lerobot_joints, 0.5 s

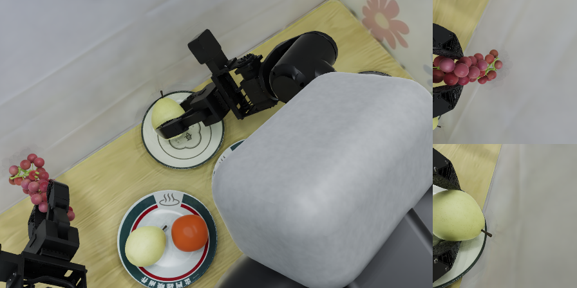R joints -13 -13 20 -98 -39 65 7, 448 5 35, 36 63 -69, 44 -77 -47, 74. L joints 34 18 21 -139 78 41 30, 387 263 170, 82 -15 -56, 23 -80 55, 36. Camera 65 112 1035, 27 -16 -95, -51 -86 0
{"right_j1.pos": -13.3, "right_j2.pos": -12.8, "right_j3.pos": 19.7, "right_j4.pos": -97.8, "right_j5.pos": -38.8, "right_j6.pos": 64.5, "right_j7.pos": 7.1, "right_grip.pos": 80, "left_j1.pos": 34.0, "left_j2.pos": 17.5, "left_j3.pos": 20.9, "left_j4.pos": -139.3, "left_j5.pos": 78.4, "left_j6.pos": 40.7, "left_j7.pos": 29.8, "left_grip.pos": 39}

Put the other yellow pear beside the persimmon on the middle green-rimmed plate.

{"right_j1.pos": -12.9, "right_j2.pos": -11.6, "right_j3.pos": 14.6, "right_j4.pos": -106.9, "right_j5.pos": -44.2, "right_j6.pos": 74.8, "right_j7.pos": 1.3, "right_grip.pos": 36, "left_j1.pos": 34.0, "left_j2.pos": 17.5, "left_j3.pos": 20.9, "left_j4.pos": -139.3, "left_j5.pos": 78.4, "left_j6.pos": 40.7, "left_j7.pos": 29.8, "left_grip.pos": 0}
